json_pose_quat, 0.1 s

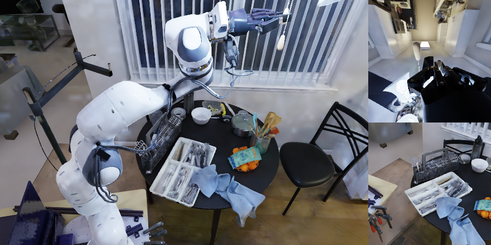R 186 -624 1137, -16 -98 15, 99 -16 0, 16. Camera -482 -216 1399, 72 -12 -68, -17 -99 0
{"arm": {"position": [0.186, -0.624, 1.137], "rotation": [0.490, 0.497, 0.424, -0.577], "gripper": 0.016}}

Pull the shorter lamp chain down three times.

{"arm": {"position": [0.186, -0.627, 1.115], "rotation": [0.492, 0.501, 0.427, -0.570], "gripper": 0.000}}
